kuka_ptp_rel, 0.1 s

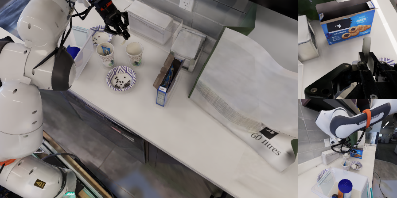R joints 16 36 21 -72 -52 75 -49, 626 151 242, 1 -77 -64, -100 5 -7, 12. Camera 167 -360 974, 35 29 -89, 65 -76 0

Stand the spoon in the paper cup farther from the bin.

PTP_REL {A1 0.28, A2 0.66, A3 -0.87, A4 -0.82, A5 -2.80, A6 1.23, A7 -1.81}
GRIP(0.0)
